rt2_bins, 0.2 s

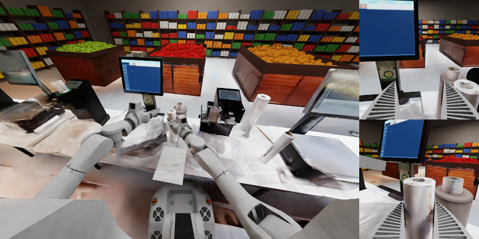R 501 73 259, 88 41 -22, 42 -91 1, 62. L 505 208 342, 93 -25 -28, -26 -97 1, 95. Base. Camera -98 26 775, 75 -1 -66, 0 -100 1

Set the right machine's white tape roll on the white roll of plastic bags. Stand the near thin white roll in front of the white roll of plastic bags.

0 133 132 121 128 128 128 209 109 143 126 128 125 129 51 128 128 128
